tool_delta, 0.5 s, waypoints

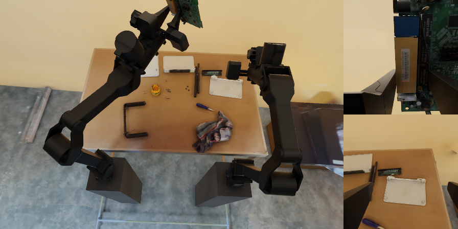R 297 598 506, 3 63 78, 100 2 -5, 86. L 13 393 541, 55 -37 75, 79 -6 -61, 30. Camera 890, 2 89 46, 100 -2 0

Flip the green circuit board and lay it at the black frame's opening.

R500500500500500500500 L336492474512431475470
